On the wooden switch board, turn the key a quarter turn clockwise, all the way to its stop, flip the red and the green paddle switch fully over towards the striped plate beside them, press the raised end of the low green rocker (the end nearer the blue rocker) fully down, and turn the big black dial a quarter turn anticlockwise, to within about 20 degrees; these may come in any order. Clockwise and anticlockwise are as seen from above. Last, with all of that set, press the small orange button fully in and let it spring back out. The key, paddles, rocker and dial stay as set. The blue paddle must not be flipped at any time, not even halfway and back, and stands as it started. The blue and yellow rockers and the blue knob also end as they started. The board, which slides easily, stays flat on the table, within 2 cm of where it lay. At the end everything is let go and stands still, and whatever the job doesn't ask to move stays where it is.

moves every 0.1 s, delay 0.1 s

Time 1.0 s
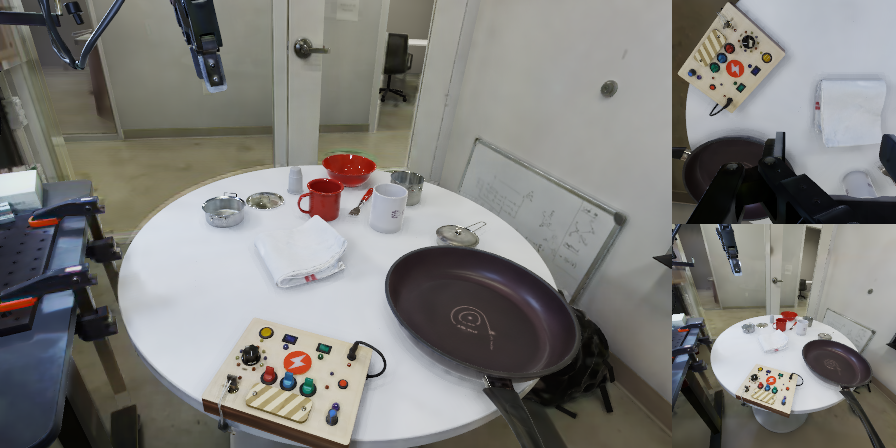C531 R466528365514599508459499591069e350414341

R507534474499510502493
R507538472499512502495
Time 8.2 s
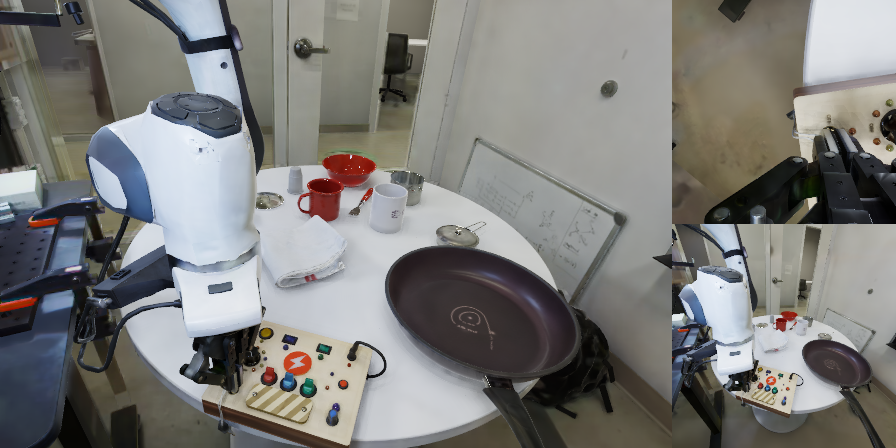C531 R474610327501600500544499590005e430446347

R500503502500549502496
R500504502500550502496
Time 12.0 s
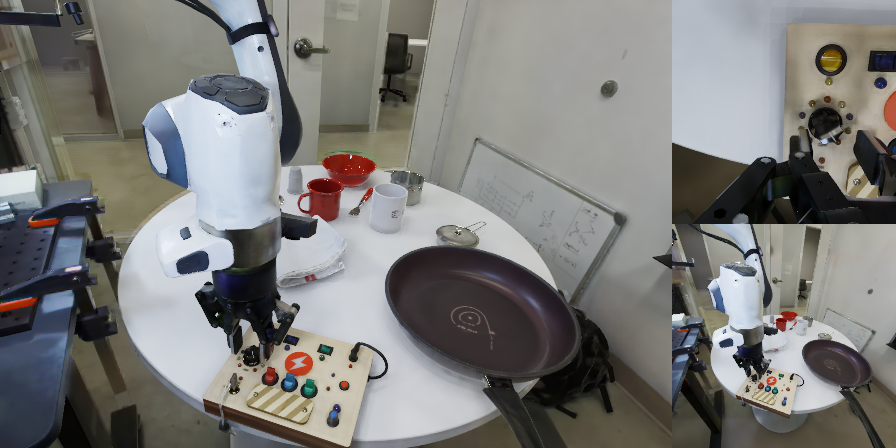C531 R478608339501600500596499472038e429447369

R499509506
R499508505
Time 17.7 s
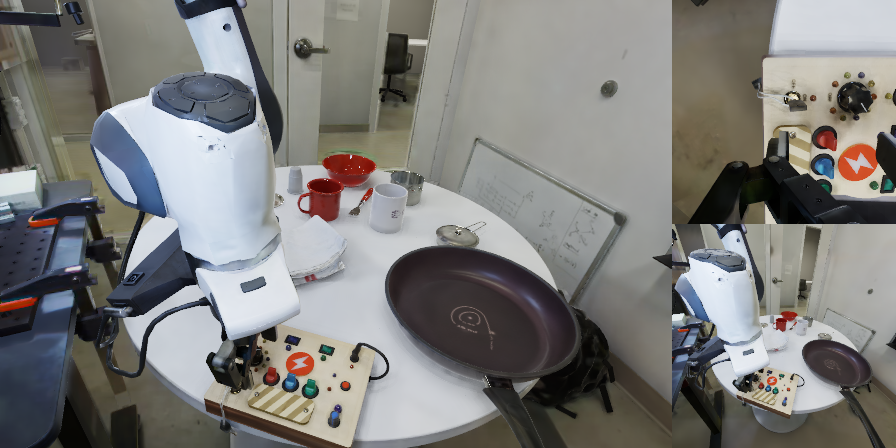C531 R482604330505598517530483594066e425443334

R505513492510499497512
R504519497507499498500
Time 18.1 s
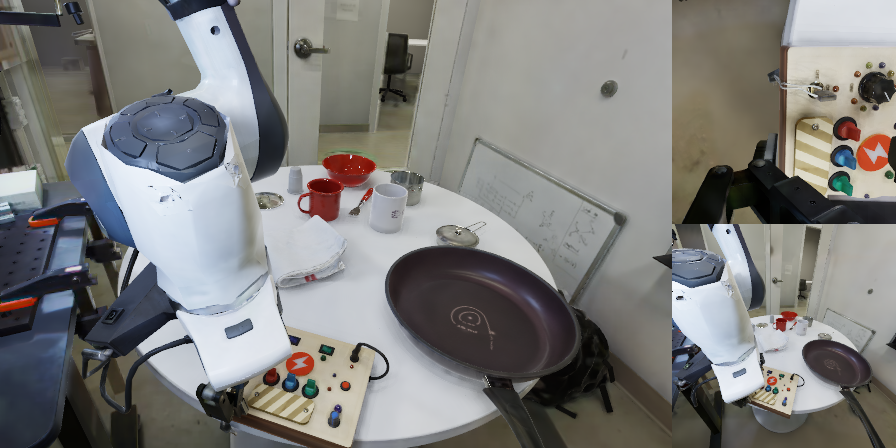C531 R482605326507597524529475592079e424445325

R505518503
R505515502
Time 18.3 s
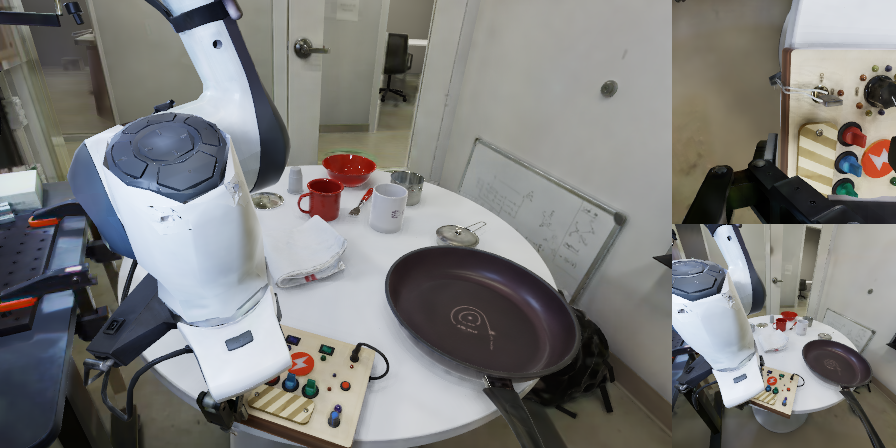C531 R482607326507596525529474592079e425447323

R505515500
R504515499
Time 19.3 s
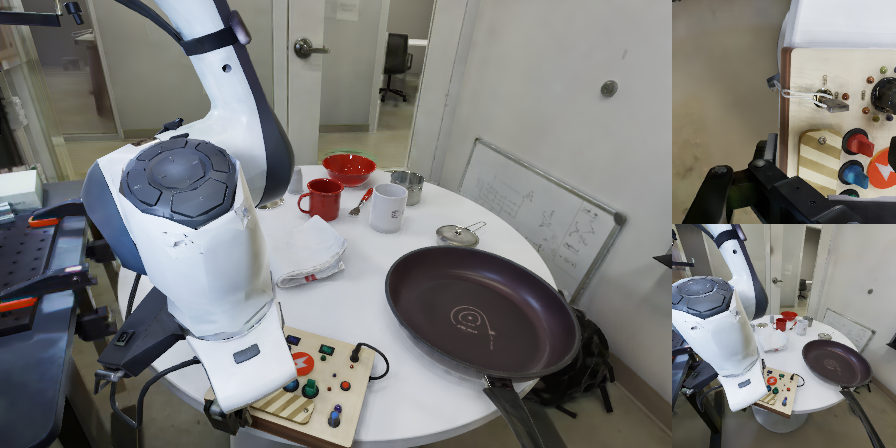C531 R483611327507596526528473592079e427450322

R502505498
R501503499
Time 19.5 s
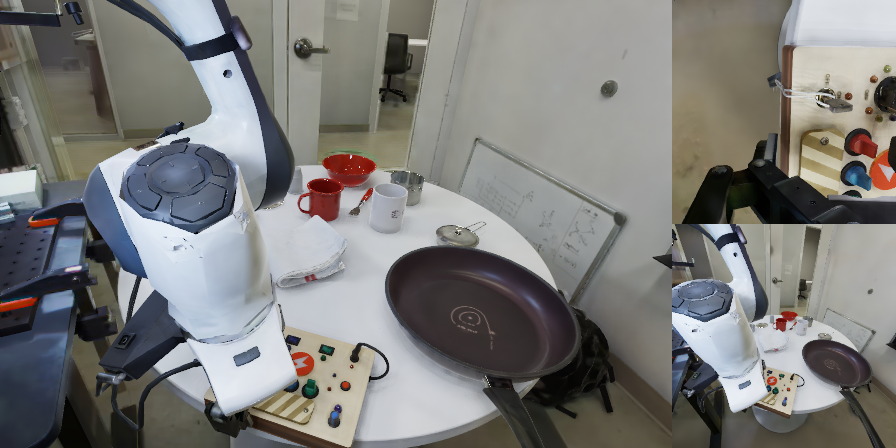C531 R483612327507596526528473592079e427451322

hold
hold
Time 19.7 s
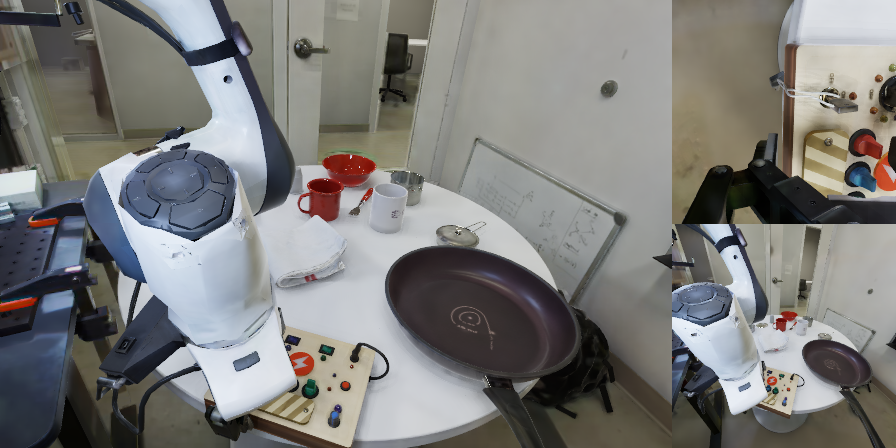C531 R484613327507596526528473592079e427452321

hold
hold
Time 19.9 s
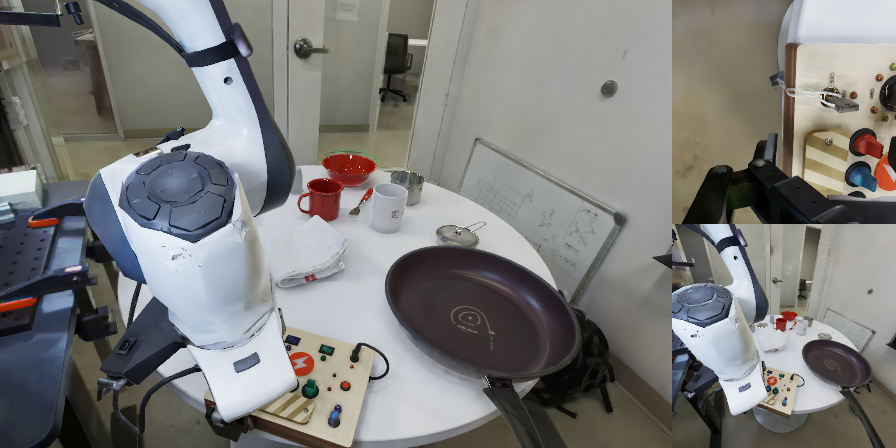C531 R484613327508596526528473592079e427452321

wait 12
R499498499500500500478
R499498499500500500478
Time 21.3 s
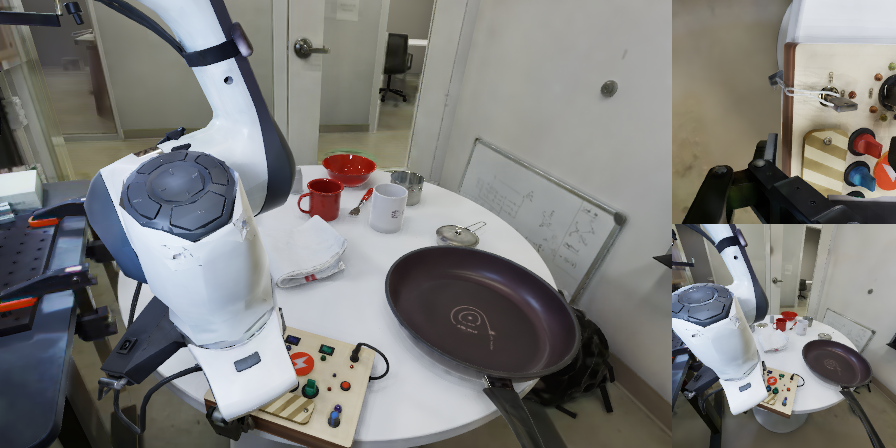C531 R484613327508596526528473592079e427452321

R499498499500500500462
R499498499500500500471
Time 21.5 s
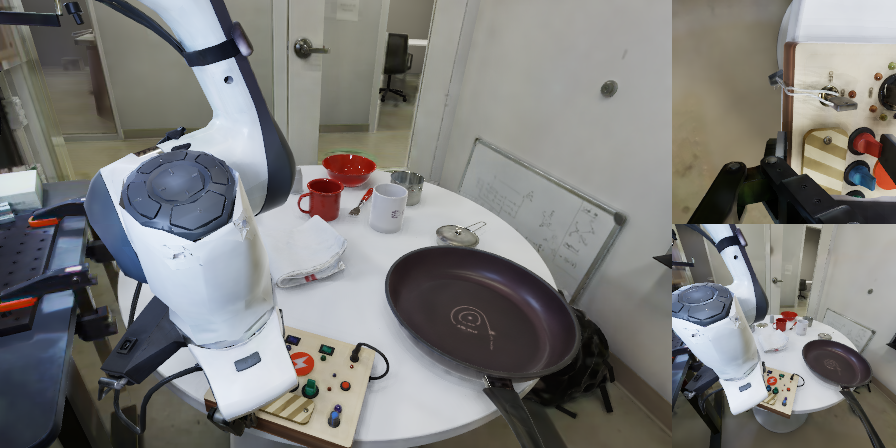C531 R484613327508596526528473592064e427452321

R498499499500500501478
R497500500501500501479
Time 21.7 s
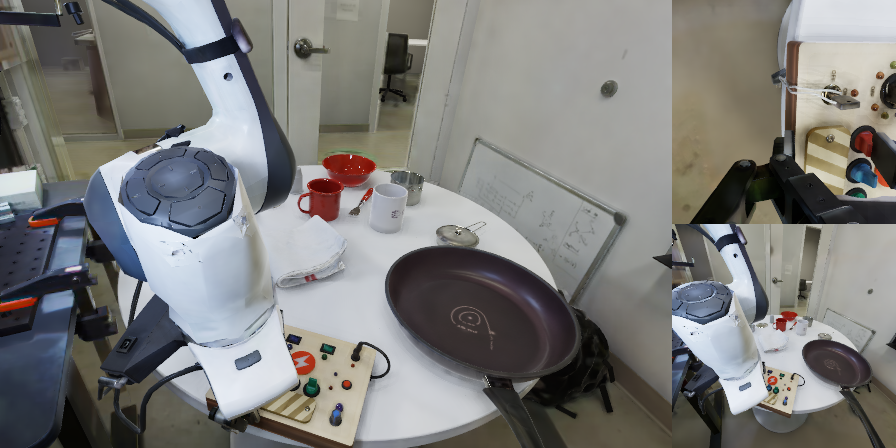C531 R484613327508596526528473592058e427451321

R498500500
hold
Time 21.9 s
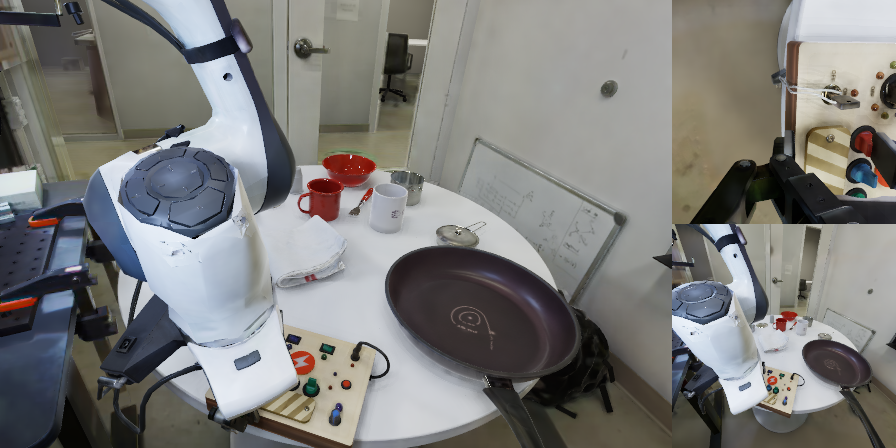C531 R484613327508596526528473592058e427451321

R498499500500500501523
R499498501500500501523
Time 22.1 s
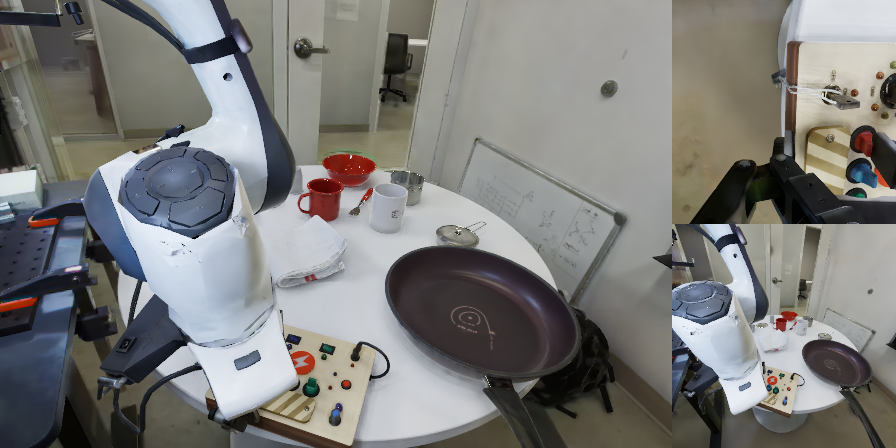C531 R484613327508596526528473592058e427451321

R506495499500500501523
R514492497500500500515
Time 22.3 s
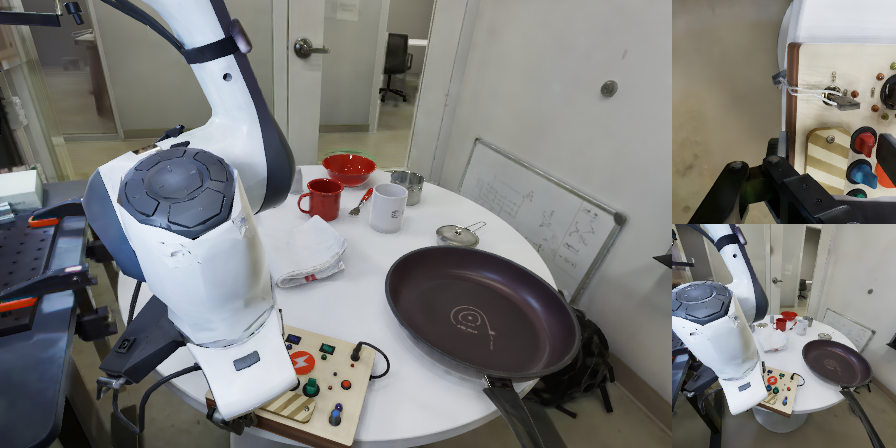C531 R484613327508596526528473592070e427451321

R524493494500500500507
R529495493
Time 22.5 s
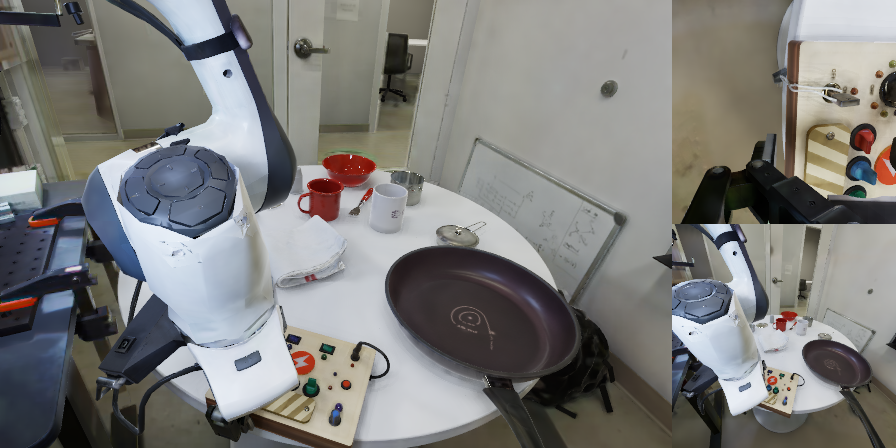C531 R485612326508596526528473592081e427451321

R530498493
R526501495
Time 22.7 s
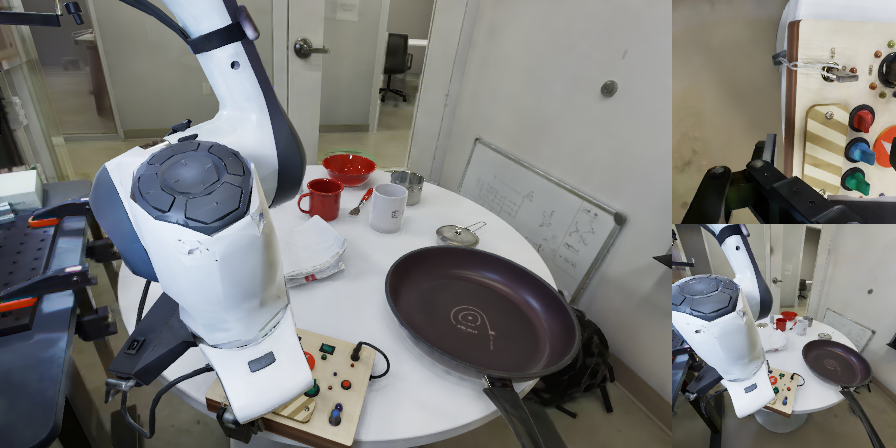C531 R488610325508596527528472592081e427451322

R522504496
R519508497
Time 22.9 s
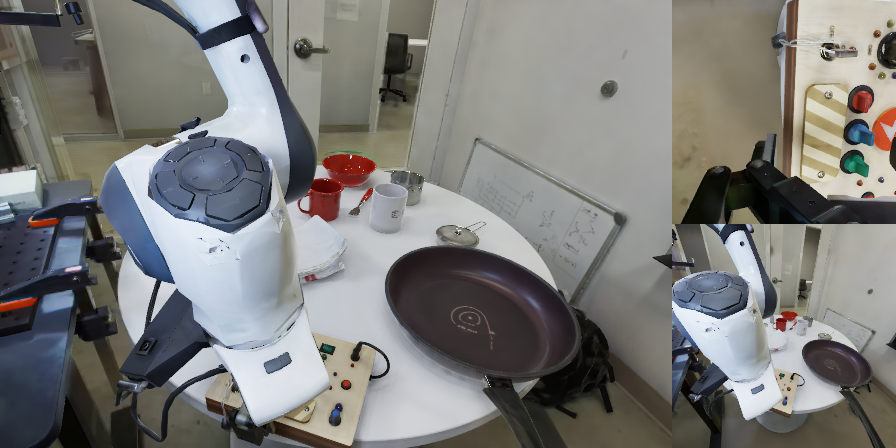C531 R491609324508596527528472592081e427451323

R518510497
R517512497
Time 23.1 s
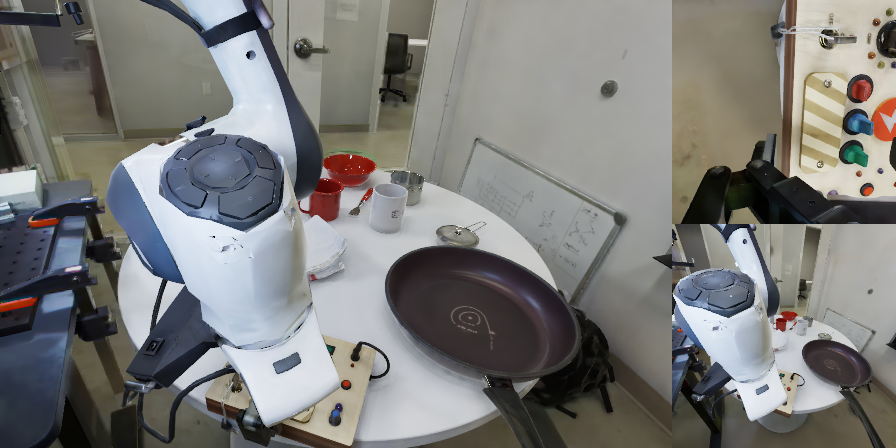C531 R493609323508596527528472592081e428451323

R517513498
R516515498
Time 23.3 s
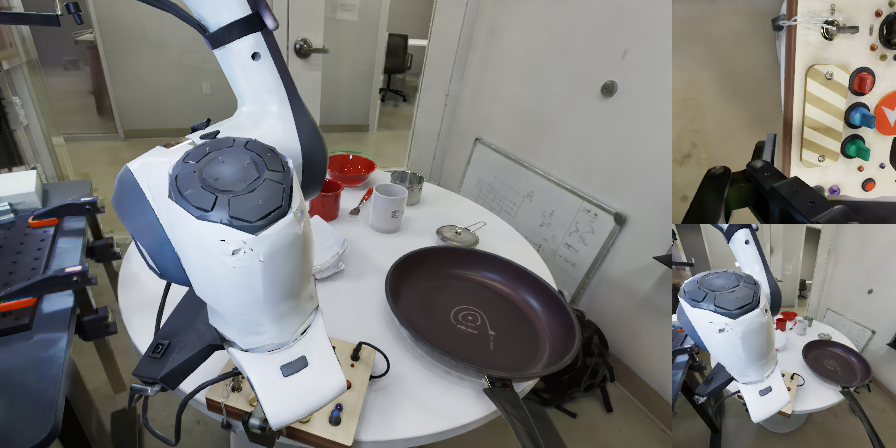C531 R494609323508596527528472592081e428452323

R515516499
R512514499
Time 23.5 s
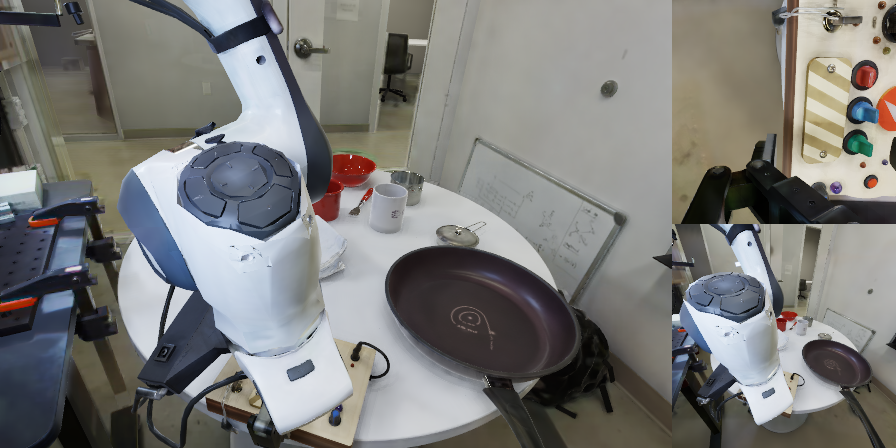C531 R495609323508596527528472592081e429452323

R510513500
R509511500
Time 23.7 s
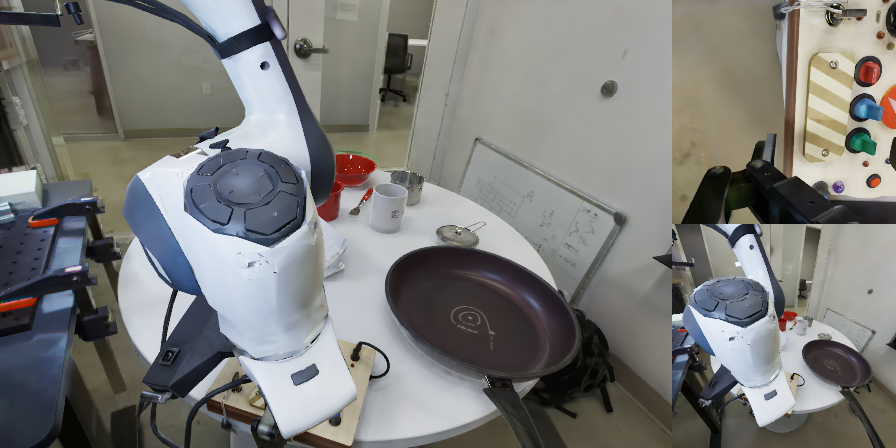C531 R496610322508596527528472592081e429453323

R509509500
R508509500
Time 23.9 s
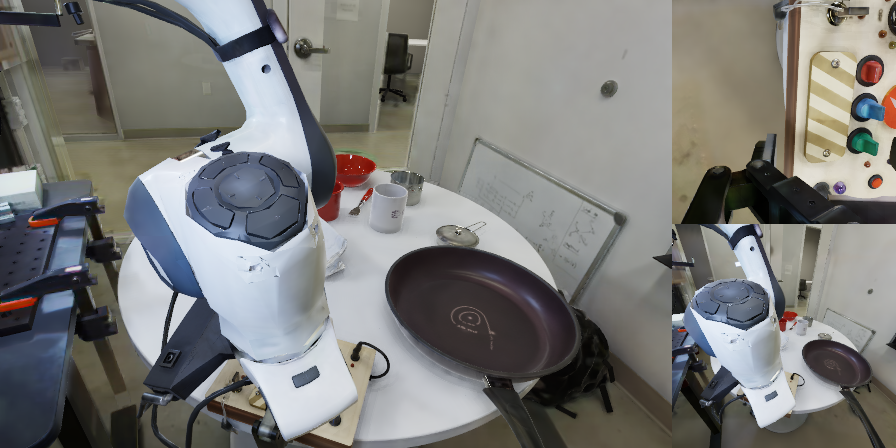C531 R496611322508596527528472592081e430454323

R508508500
R507508501
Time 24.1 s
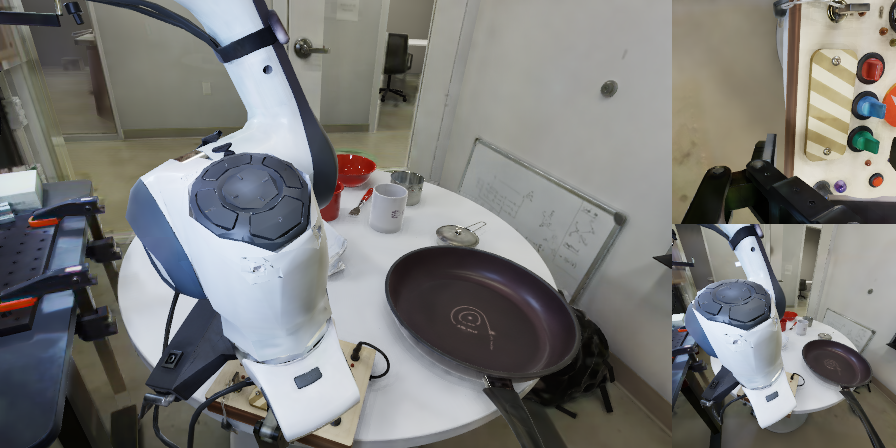C531 R497611322508596527528472592081e430454323

R505506501
R503504500
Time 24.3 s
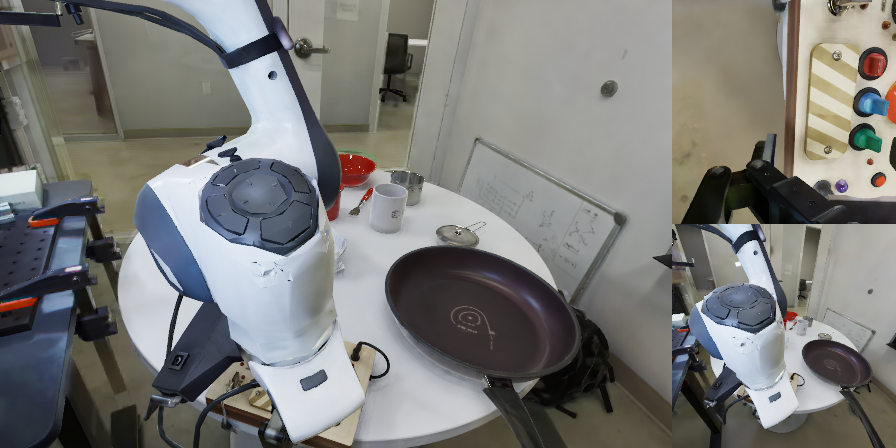C531 R498612322508596526528473592081e431456323

hold
hold
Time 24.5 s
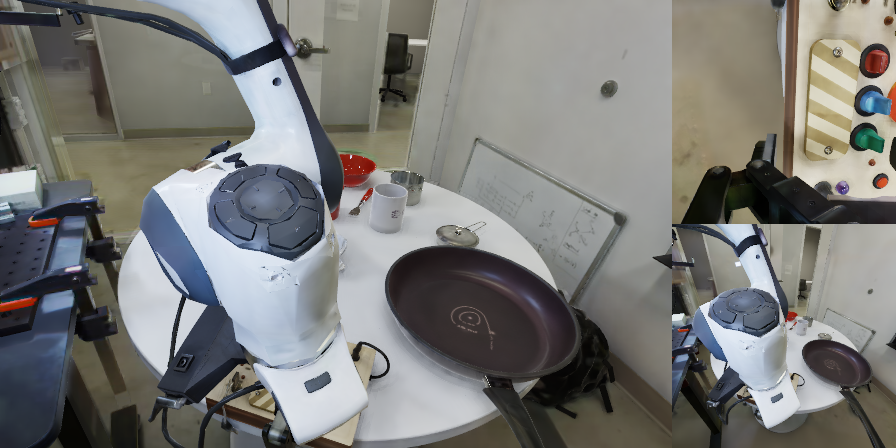C531 R498613323507596526528473592081e431456324

R499498499
R499498500
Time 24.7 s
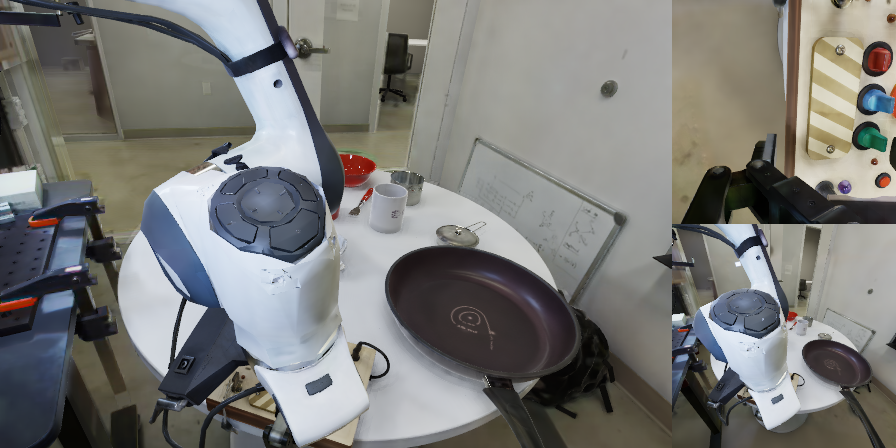C531 R498613322507596526528473592081e431457324

R498498501
R498498501
R498498501
R498498501
R498498501
R498498501
R498498501
R498498501
R498498501
R499498501
R499498501
R499498500
R500498500
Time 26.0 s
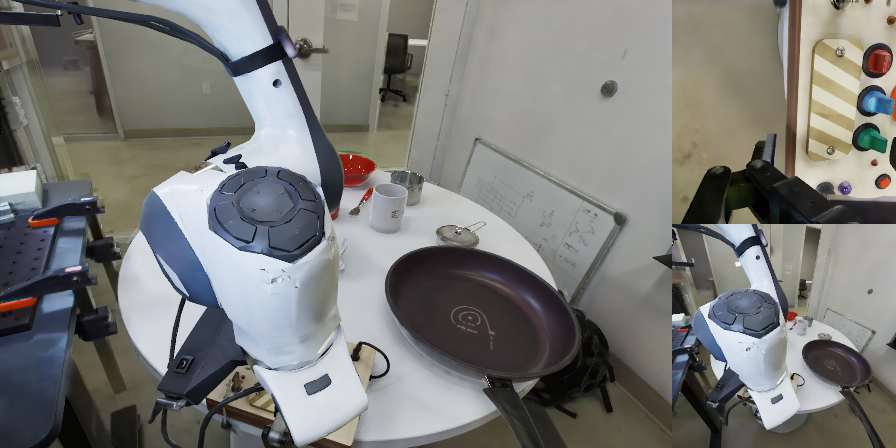C531 R498613322507596526528473592081e431457324

hold
hold
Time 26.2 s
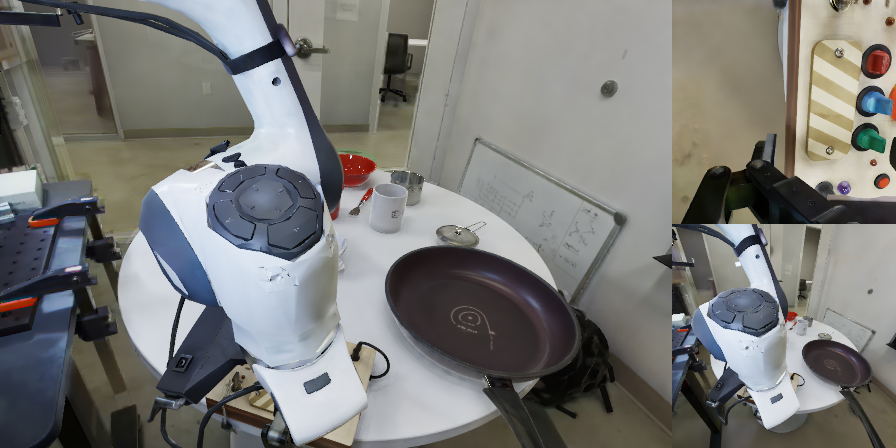C531 R498613322507596526528473592081e431456324

hold
hold
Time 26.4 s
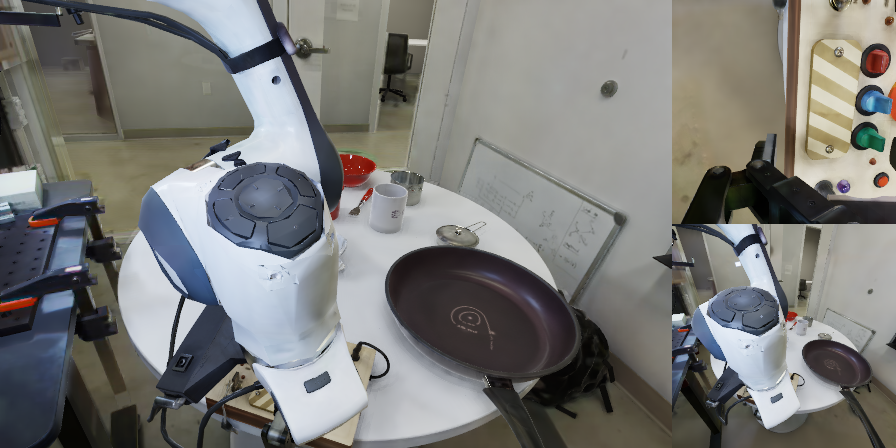C531 R498613322507596526528473592081e431456324

hold
R501500501500500500476
R501499502500500500476
